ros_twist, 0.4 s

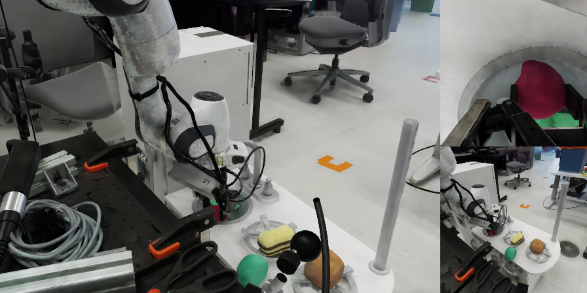R 575 206 -10, 6 3 -100, -34 94 1, 53. Camera 125 -512 663, 48 73 -49, 84 -54 0

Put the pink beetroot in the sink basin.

twist: {linear: {x: 0.000, y: 0.001, z: 0.001}, angular: {x: 0.00, y: 0.00, z: 0.00}}
gripper: {position: 0.014}
